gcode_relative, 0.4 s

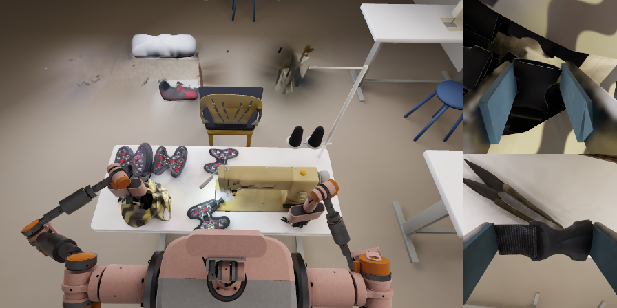R 323 -320 48, -1 0 -100, 19 -98 0, 66. L 422 453 51, 0 0 -100, -8 100 0, 31. Camera -94 -8 1276, 54 0 -84, 2 -100 1

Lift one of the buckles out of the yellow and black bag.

T1 G91 G1 X8.3 Y-72.4 Z-7.6 A0.1 B0.0 C0.2 S25.5
T2 G91 G1 X0.0 Y0.0 Z0.0 A0.0 B0.0 C0.0 S0.0
